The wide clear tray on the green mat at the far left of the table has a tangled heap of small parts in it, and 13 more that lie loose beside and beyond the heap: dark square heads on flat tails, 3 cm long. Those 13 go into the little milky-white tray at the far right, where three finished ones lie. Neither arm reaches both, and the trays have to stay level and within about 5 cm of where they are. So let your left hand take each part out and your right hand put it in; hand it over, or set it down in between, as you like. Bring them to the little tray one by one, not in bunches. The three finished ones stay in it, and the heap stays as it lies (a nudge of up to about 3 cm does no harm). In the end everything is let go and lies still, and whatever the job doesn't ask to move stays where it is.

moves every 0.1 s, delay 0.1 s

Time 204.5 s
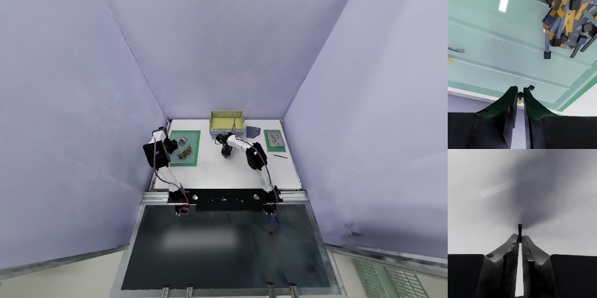C559 R506737370508599514594497466006 L391734380513599505537499407006

R499495502
R499495502
R499496501
R499498501
hold
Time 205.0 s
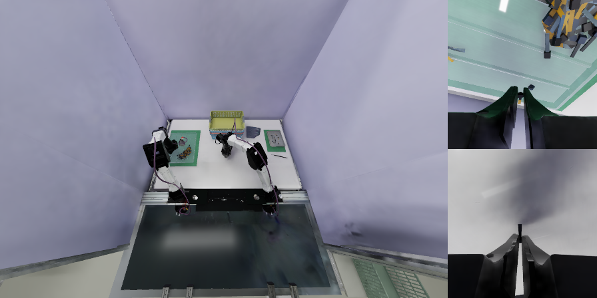C559 R506735371507599515594498466006 L391734380513599505537500407006

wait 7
R506494500 L505494499
R513488499500499499500 L511488498499499500500
R526484499500498499500 L523485498500497500500
R537482497500497499500 L534482497500496500500
R548486494500496498500 L543485496499495500500
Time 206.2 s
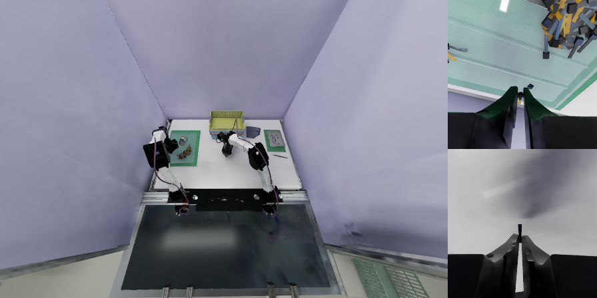C559 R509731372506599516594500467006 L394732380513599507538501408006

R550493493499495498500 L547491490497494499500
R547499495499494498500 L546499486495493499500
R545502498499494499500 L545503485495492499500
R543504500500493499500 L544502486496491499500
R544504500500493499500 L543501488497491500500
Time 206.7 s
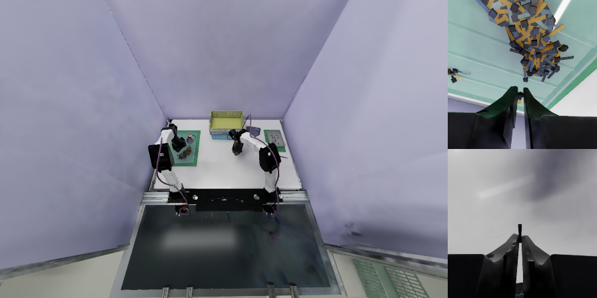C559 R528726371506598516595499469006 L411727380513599507541502409006

R543503502500493499500 L543501490498491500500
R543503503500493499500 L542502492499491500500
R543504504500493499500 L542503492499491500500
R543505503499492499500 L542503493499491501500
R543506504499492499500 L542503494499491501500
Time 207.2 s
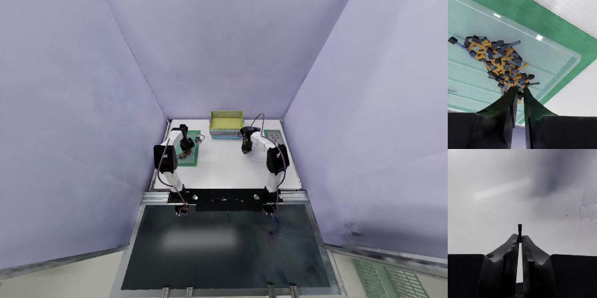C559 R546724374505598518596500473006 L428726377513599507547500412006

R542506505499492499500 L542504494499491501500
R541506506499492500500 L541504494499490501500
R541506508499492500500 L540503495500490501500
R540506509499492500500 L541503496500490501500
R539505511500492500500 L542503497500491500500
